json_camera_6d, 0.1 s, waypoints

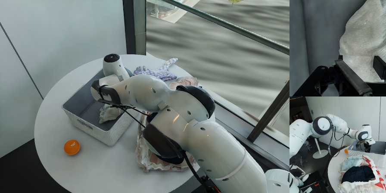R -146 47 1158, -2 62 79, -85 -42 31, 56. Camera 969, 0 -65 -76
{"arm": {"position": [-0.146, 0.047, 1.158], "rotation": [-0.526, 0.662, -0.534, -0.850, -0.422, 0.314], "gripper": 0.056}}

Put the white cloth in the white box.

{"arm": {"position": [-0.153, 0.055, 1.167], "rotation": [-0.529, 0.639, -0.559, -0.847, -0.436, 0.304], "gripper": 0.070}}
